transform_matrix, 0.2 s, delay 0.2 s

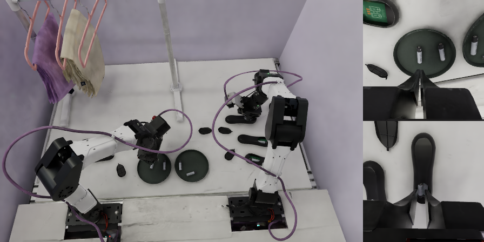R 382 -339 40, 3 32 -95, 100 -3 2, 14. L 184 89 61, 17 -6 -98, -30 -95 1, 3. Camera -166 -26 967, 50 -1 -86, -5 -100 -1
right matrix: 0.027 0.999 0.027 0.382 0.946 -0.034 0.323 -0.339 0.324 0.016 -0.946 0.040; gripper: 0.014
left matrix: 0.939 -0.301 0.166 0.184 -0.294 -0.954 -0.064 0.089 0.177 0.012 -0.984 0.061; gripper: 0.003

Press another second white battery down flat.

left matrix: 0.939 -0.299 0.170 0.185 -0.293 -0.954 -0.057 0.090 0.179 0.004 -0.984 0.059
